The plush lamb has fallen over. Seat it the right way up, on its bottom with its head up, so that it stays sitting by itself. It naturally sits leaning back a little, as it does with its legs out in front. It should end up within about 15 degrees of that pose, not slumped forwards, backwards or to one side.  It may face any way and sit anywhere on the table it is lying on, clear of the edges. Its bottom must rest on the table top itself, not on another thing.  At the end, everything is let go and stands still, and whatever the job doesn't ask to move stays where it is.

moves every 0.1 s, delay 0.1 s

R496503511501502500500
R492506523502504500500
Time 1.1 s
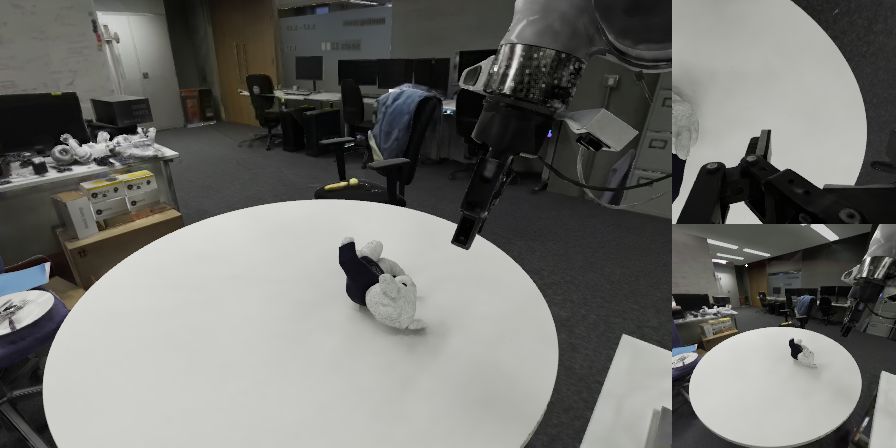C525 R539559348472596492453479414087e656478290

R487508537504506500500
R485510547504507500500
R483510553505507499500
R482509556505507499500
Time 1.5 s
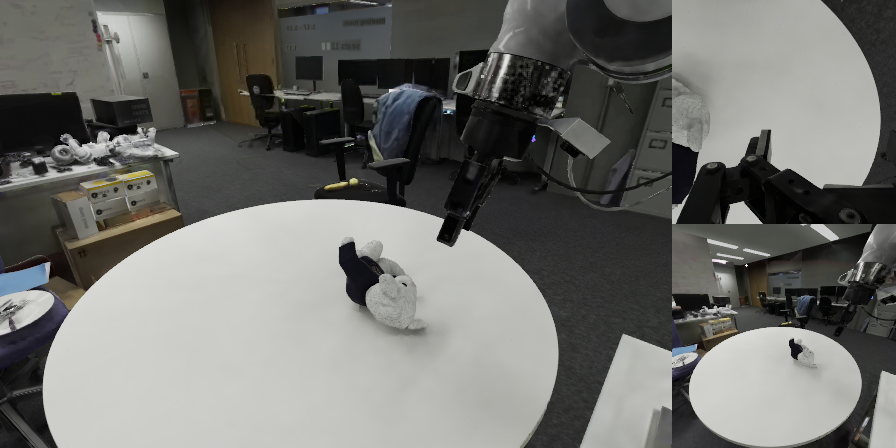C525 R536562357470595497448481417087e651475292

R481509557505507499500
R481509557505507499500
R481509557505507499500
R481508557505507499500
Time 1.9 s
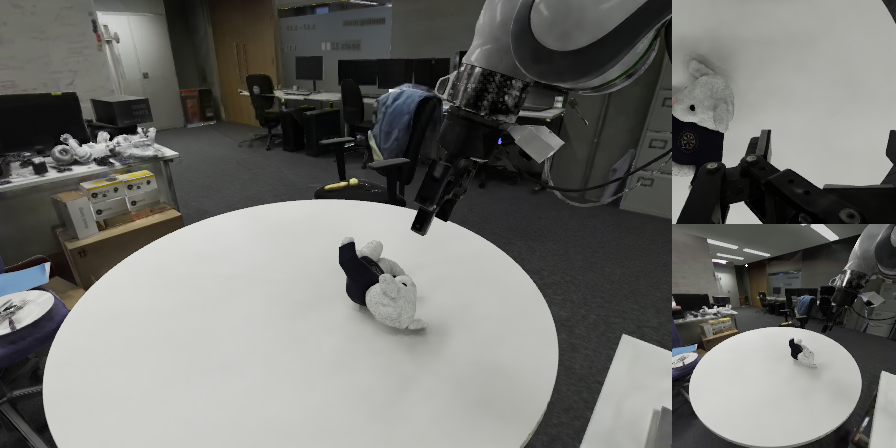C525 R531565371470595503442484420087e640470298

R481508557505507499500
R481509557505507498500
R481510557505507498500
R480510556505507499500
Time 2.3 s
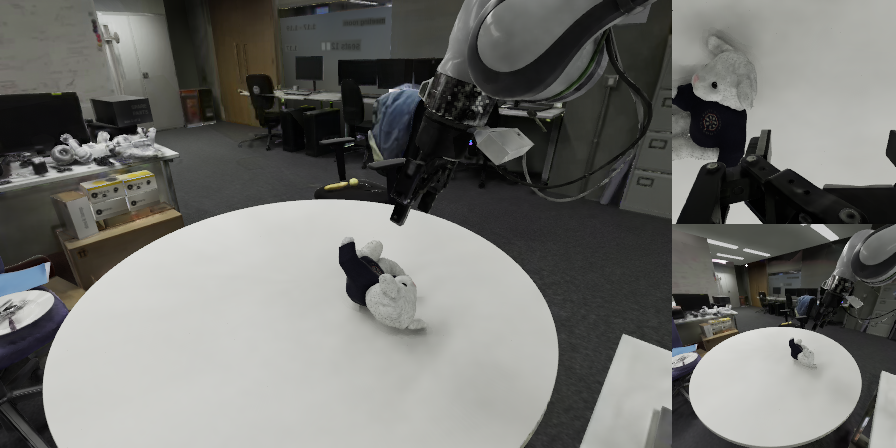C525 R527567385471595509437488423087e629466305

R480511556505508499500
R481513556505508499500
R481514556505508499500
R481516555506508499500
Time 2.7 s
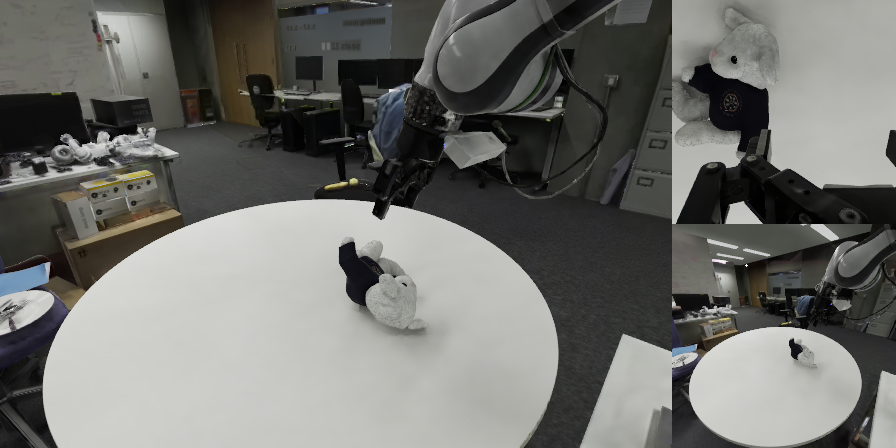C525 R522571399472595515432491427087e618466314

R481517555506509499500
R481519554506509500500
R481522552506509500500
R482525551506509500500
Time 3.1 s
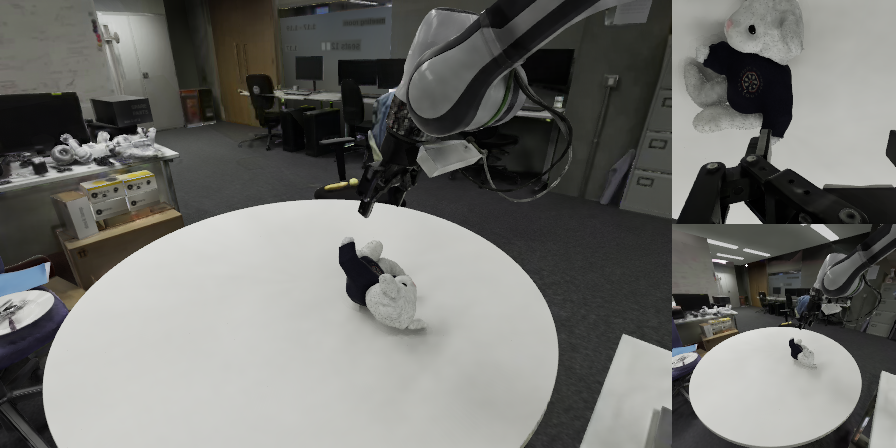C525 R518577412473594522426495433087e609467323

R483525547506509500500
R486520537505507500500
R488518531504506500500
R490516526504505500500
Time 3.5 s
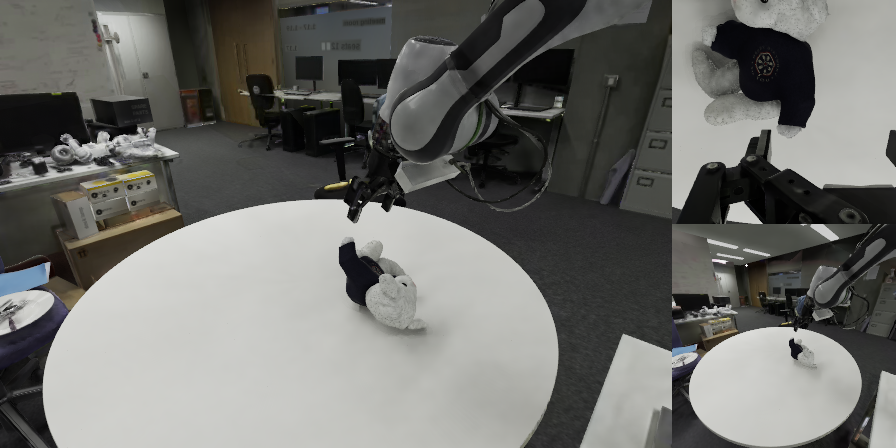C525 R514584422476593527421497438087e601470331

R492514523504504500500
R493513520504504500500
R493511518503504500500
R494509516503503500500
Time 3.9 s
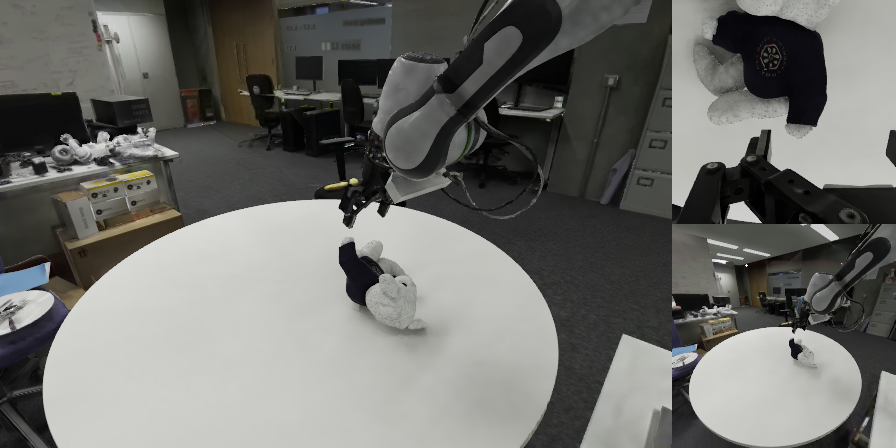C525 R513589426477593530419499442087e597472335

R494507514503502501500
R494506513503502501500
R494506512503502500500
R494505511503502500500
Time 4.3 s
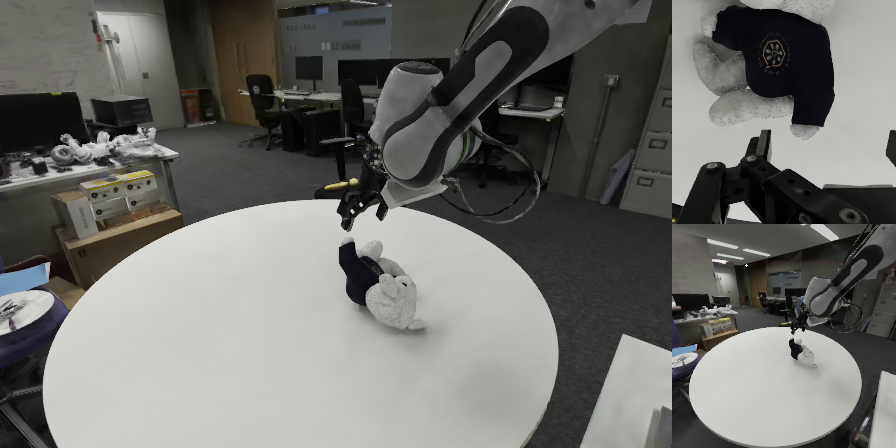C525 R512592429477592531418499443087e594474337

R494503510503502500500
R495501508
R496499507
R497498506
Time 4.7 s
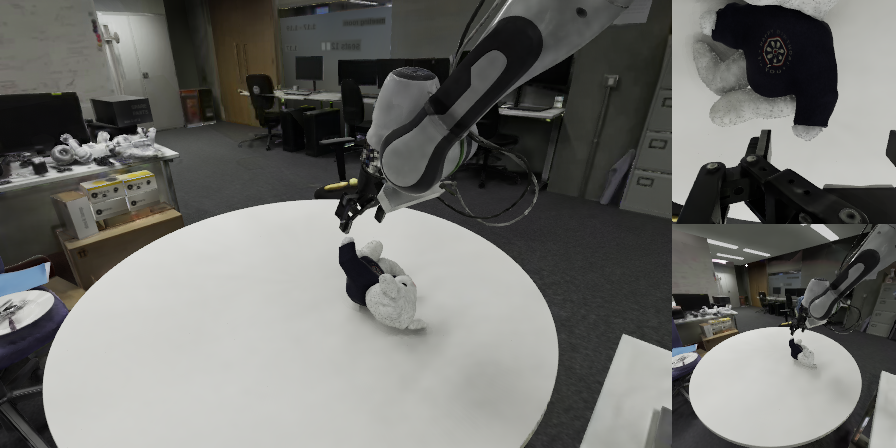C525 R511593430478592532417500444087e593474338

R497498506
R498498506
R498498505
R498499503
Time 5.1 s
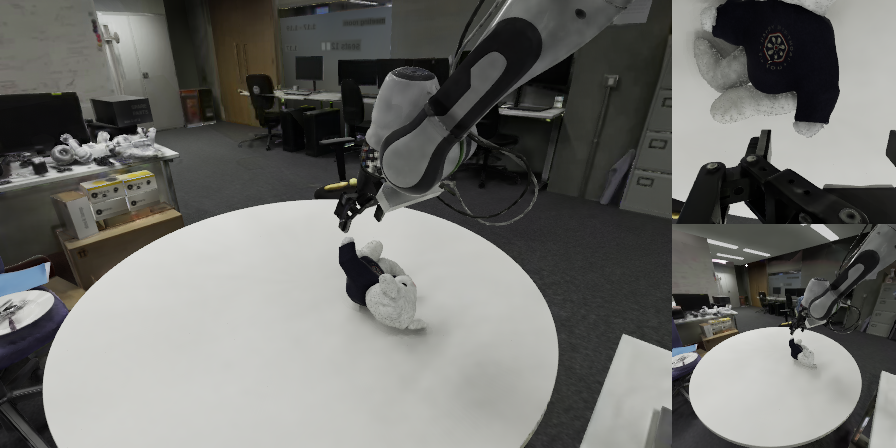C525 R511592431478592534417501445087e593475338

hold
hold
hold
hold
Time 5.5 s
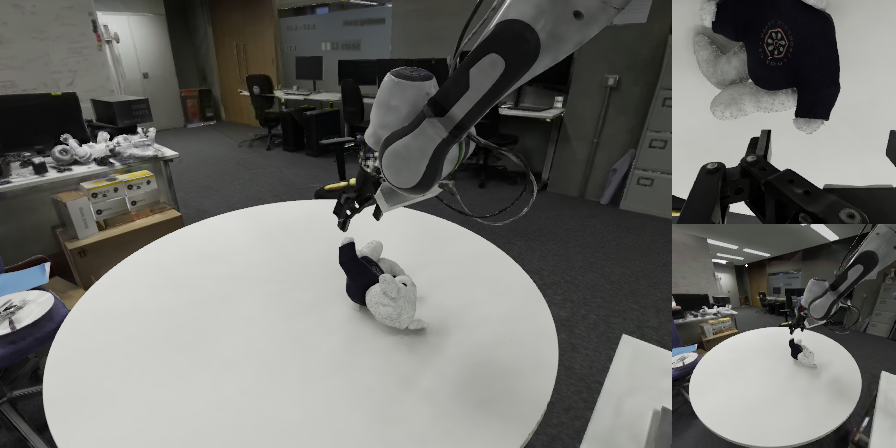C525 R510592431478591534417501445087e591475339

hold
R499509503
R497519506500499500500
R494531511500498500500
R491541515
R493533514
R492532515499498501500
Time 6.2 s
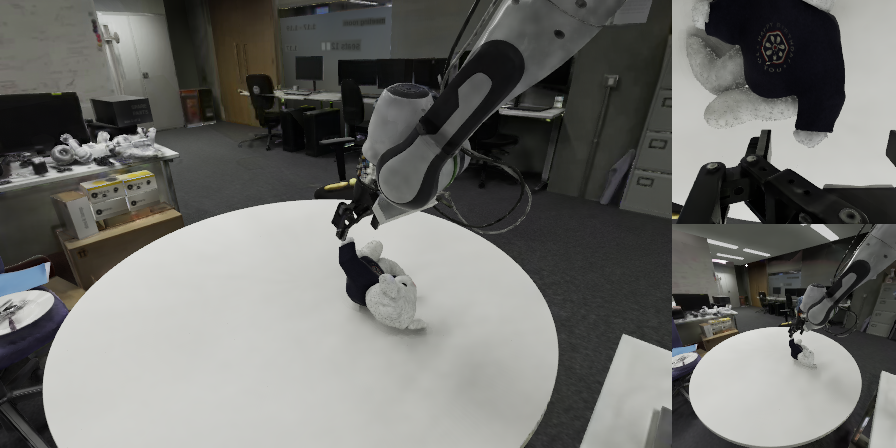C525 R509602433478591534417501444087e587479343

R492527514
R491524513
R492517509
R492516506
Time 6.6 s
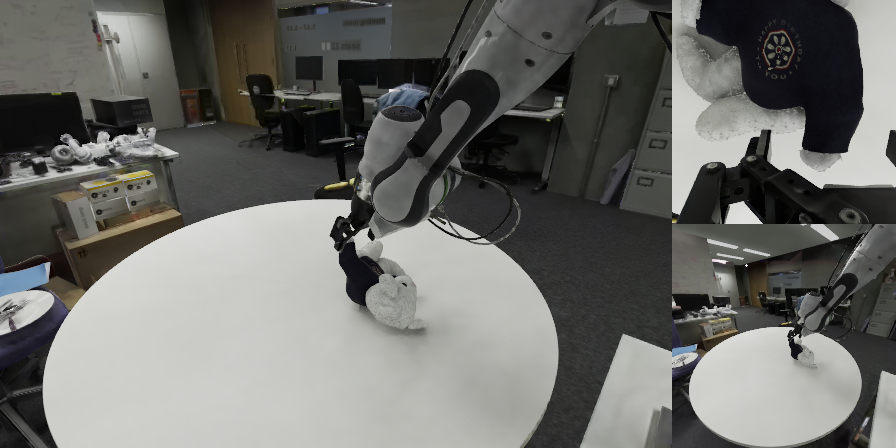C525 R508609437478591534417501444087e583483348

R493514505
R493512504
R494511504
R495510504
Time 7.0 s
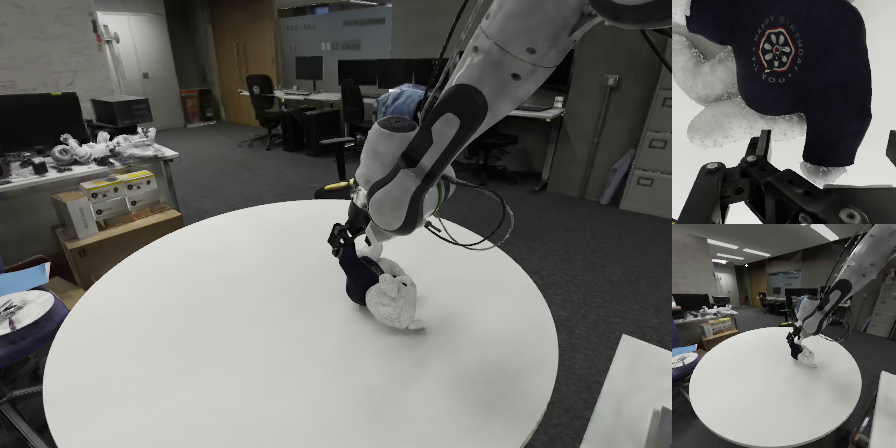C525 R506613438478591535418502443087e580486350

R495510504
R495510504
R495509503
R496507502
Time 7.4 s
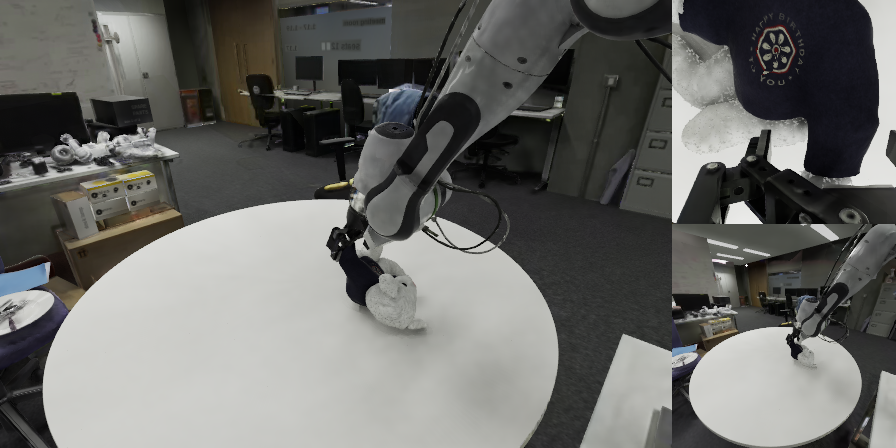C525 R506616440478591535418502443087e579488352

R497504501
R498501500
R498500500
R498499499
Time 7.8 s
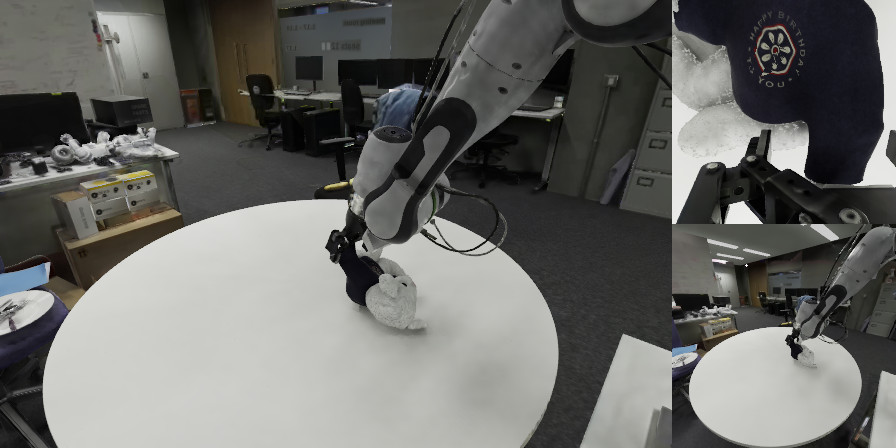C525 R505617440478591534418501443087e578489353

hold
hold
hold
R500500499500499500460
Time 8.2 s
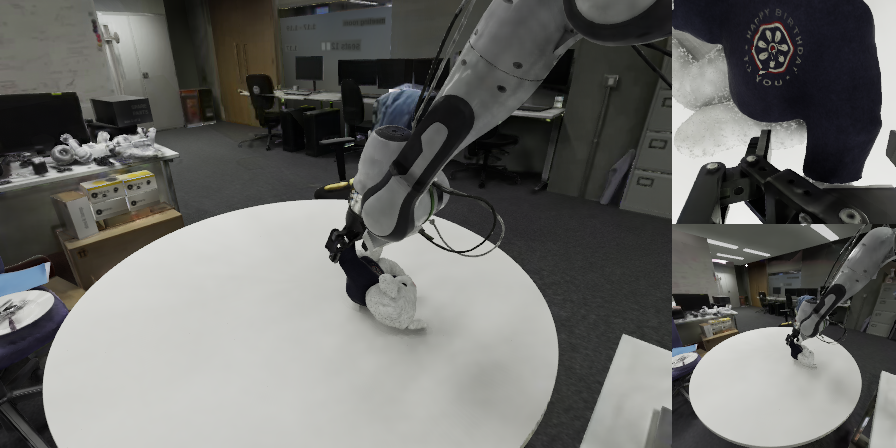C525 R505617440476591533418500443087e579489353

R500500499500499499460
R500500499500500499460
R501500500500500500460
R501500500500500500460
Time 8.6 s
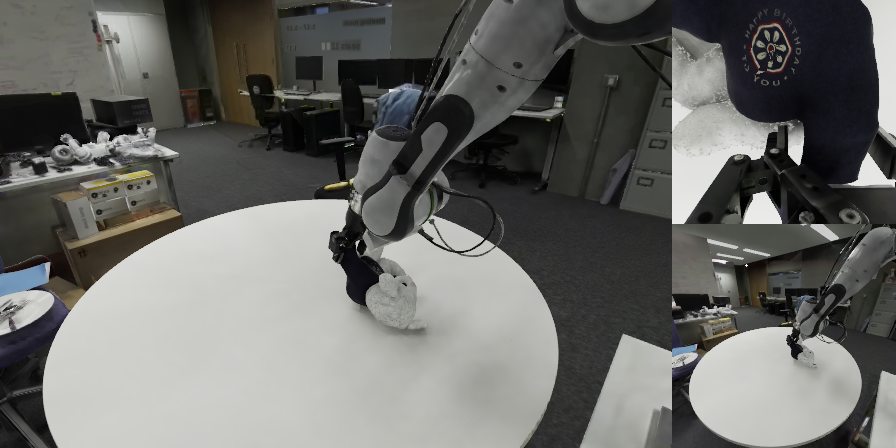C525 R505617440476591533418500442055e579489353

R501501499500500499460
R501501499500500499460
R501501499500500499460
R501501499500500499460
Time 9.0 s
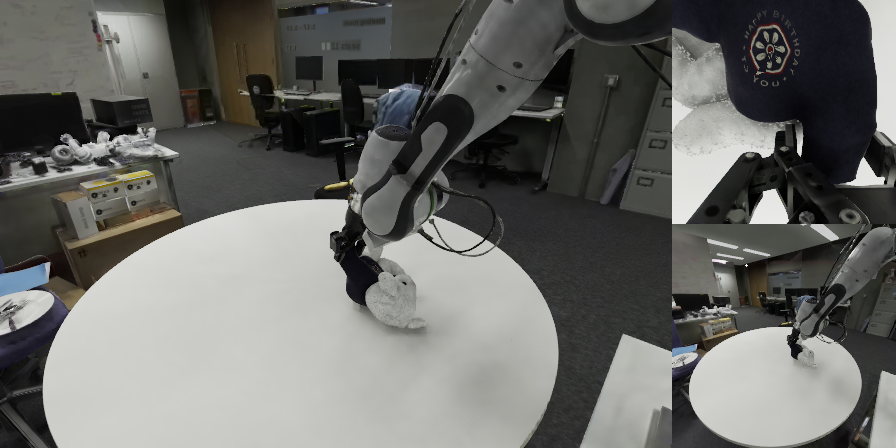C525 R505617440476591533418500442053e579489353

hold
hold
hold
hold
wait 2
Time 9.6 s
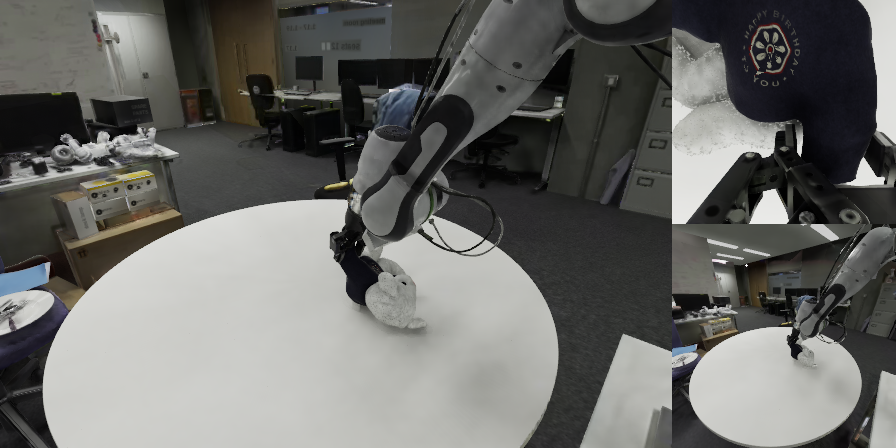C525 R504617440476591533419500442053e579489353

hold
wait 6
R503493499498499498490
R504485499497498495490
R507481497493494490490
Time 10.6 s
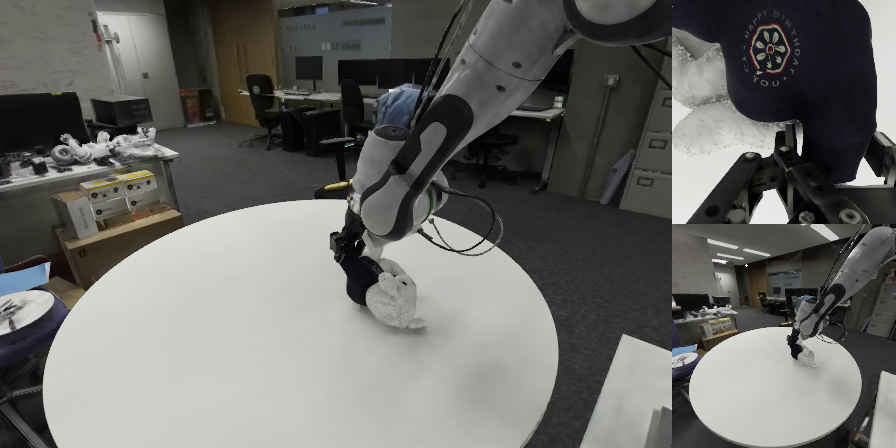C525 R505617440479592532418501442053e579489353

R508477496491491486490
R506476496490488483490
R505478496490487482490
R504485495491486482490
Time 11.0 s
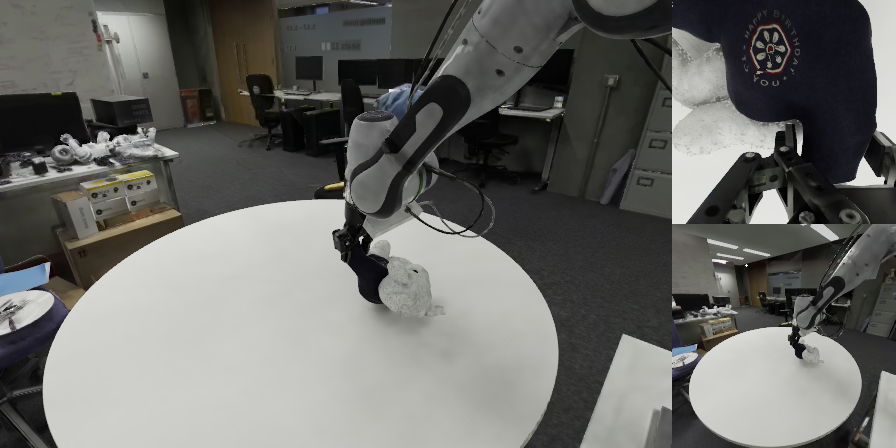C525 R510614437495598520424509436053e579488352

R504492494491486482490
R504499493491486482490
R503506494491486481490
R503511494492486480490
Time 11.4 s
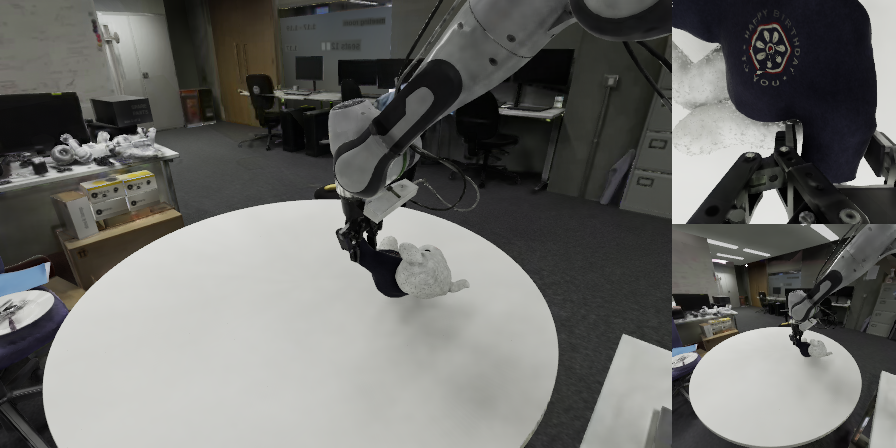C525 R516613433515598509434517427053e578490353

R503514495492486480490
R504516495493486480490
R506517495493485480490
R509519495494485479490
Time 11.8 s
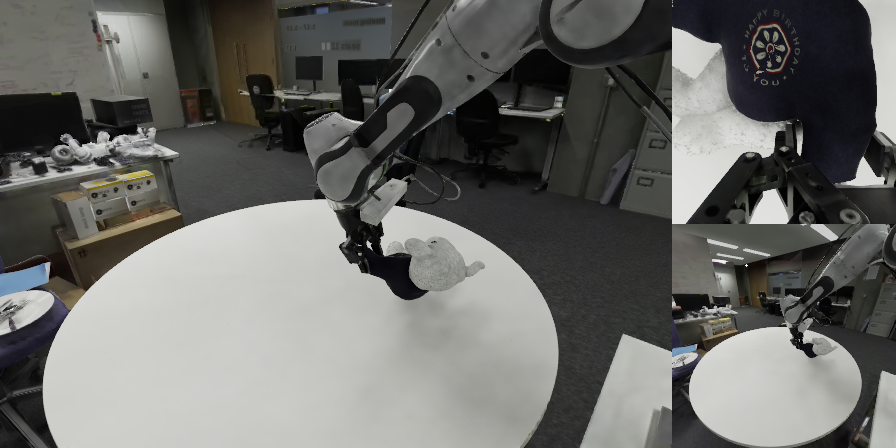C525 R521618429537593504448524418053e572496354

R511520495495486479490
R512523494495486479490
R513524494496486479490
R506518498497489486490
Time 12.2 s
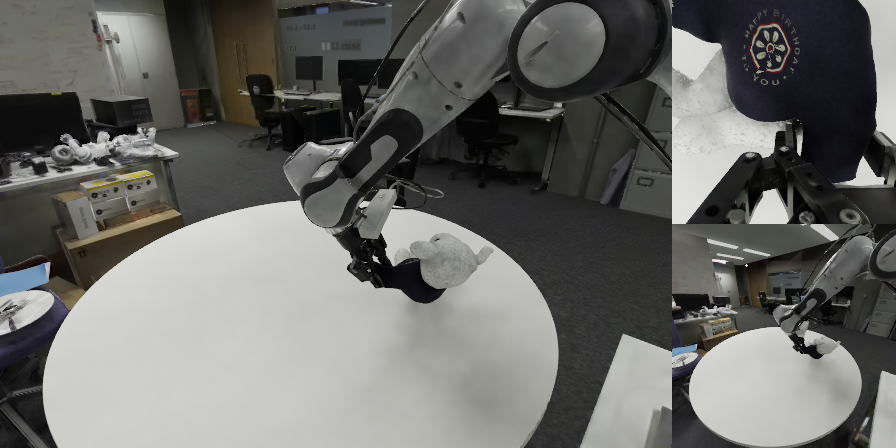C525 R528624425557582505464530412053e565503355

R503518500497491489490
R500516502497493492490
R500515503497493494490
R499514503498494495490
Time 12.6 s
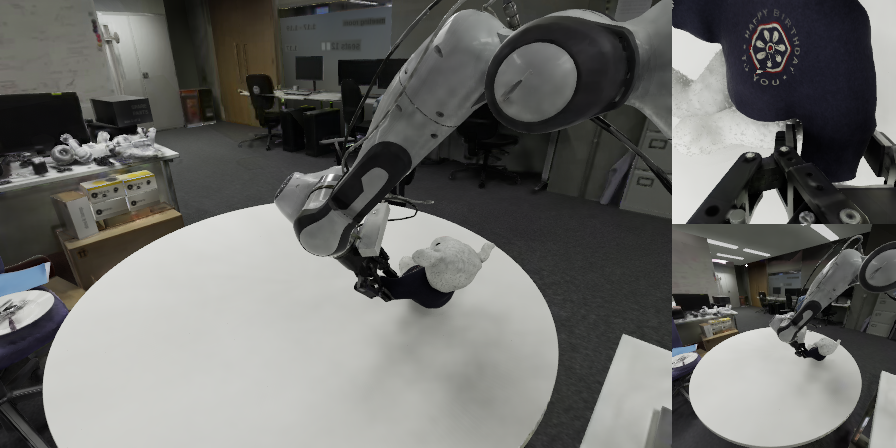C525 R532630423566575507473533409053e561509355

R498513502498494496490
R496510502498495497490
R494509502498496499490
R492508503498496500490
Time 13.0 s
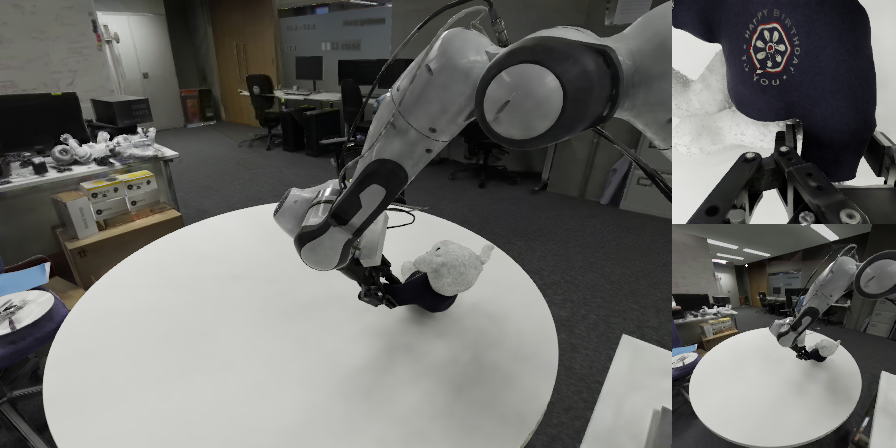C525 R533634423570571509477534409053e559513355

R492508503498497501490
R491509503498497501490
R491507503498497501490
R491505503498497502490
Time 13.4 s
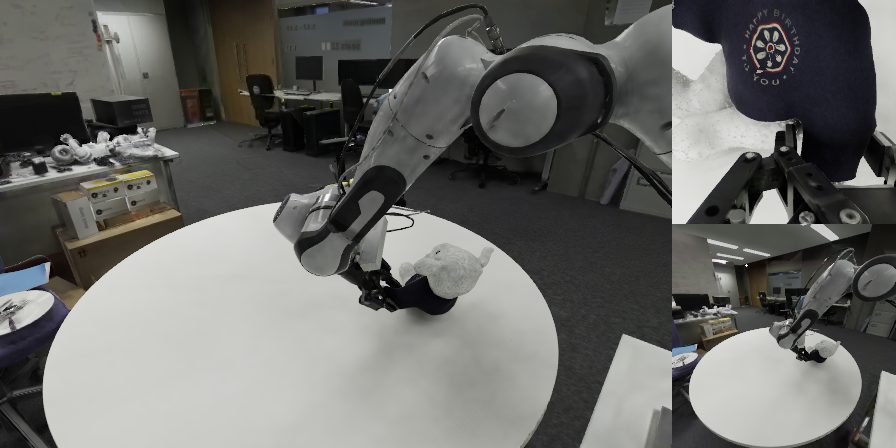C525 R534636423570571509477534409053e558514355

R491503503498497502490
R491502503498497502490
R491501503498497502490
R491502503498497502490
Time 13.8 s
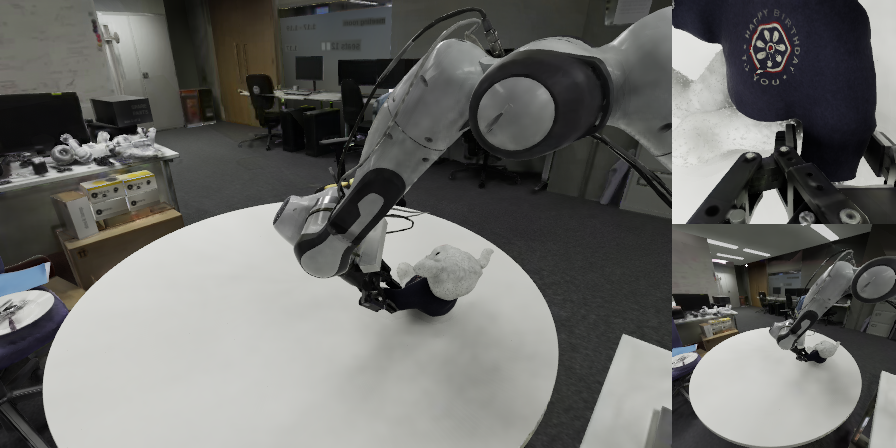C525 R533636423570571509478533408053e558515356

R492502502499498502490
R494502501
R496503500
R497503500
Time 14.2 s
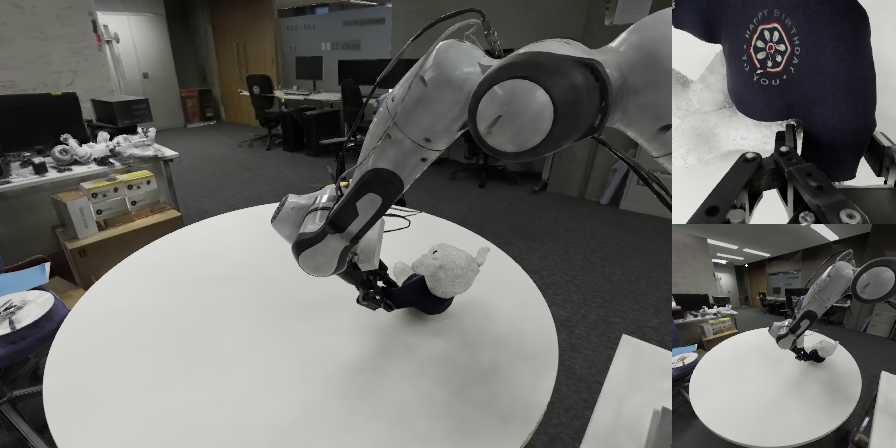C525 R532636423569571509479532408053e558515356

R498503500
R499502499
hold
hold
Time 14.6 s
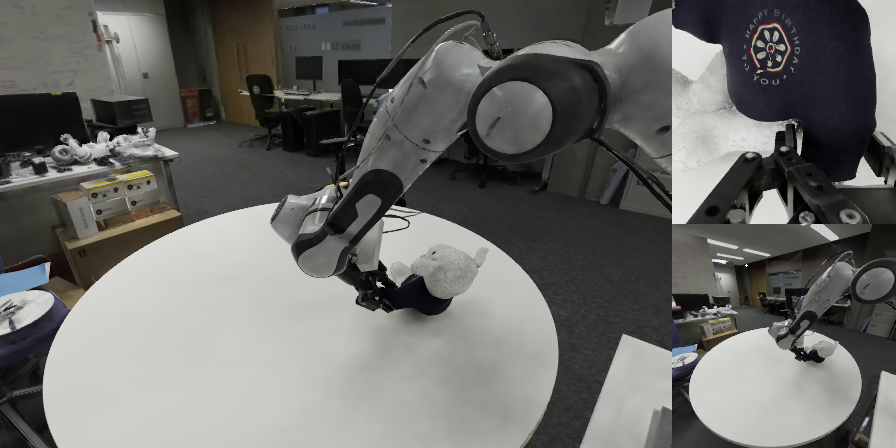C525 R531637424569572510480532408053e558516356

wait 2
R500500499500500500534
R500500499500500500534
R500500499500500500534
R499499499500500500527
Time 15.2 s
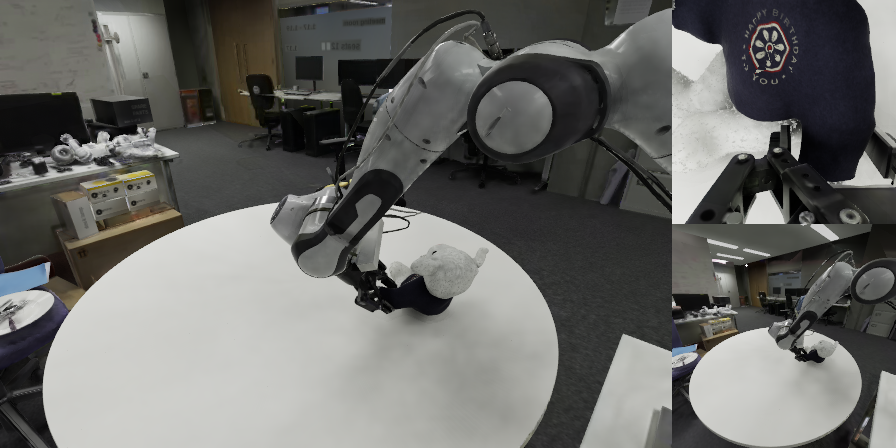C525 R531637424569572510480532408070e558516356

R494494498500500500517
R489488497500500500508
R480475496
R474464494
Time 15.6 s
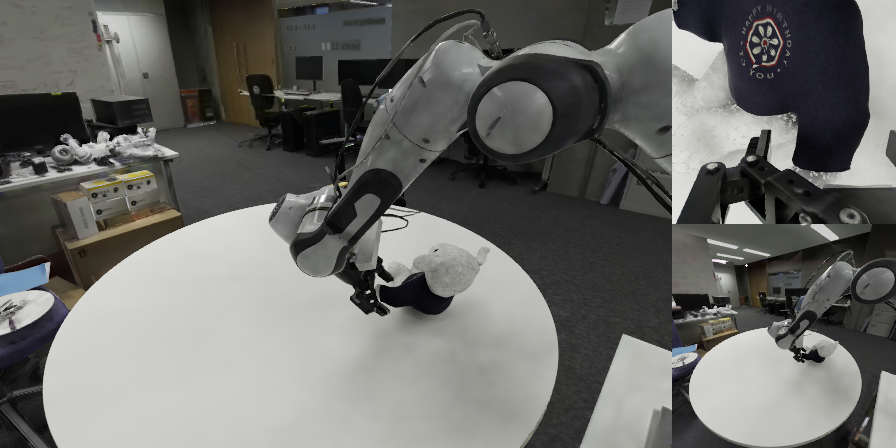C525 R529635424568572511480533408087e557516355

R472453492
R473447491
R479443492
R485441492497502499500
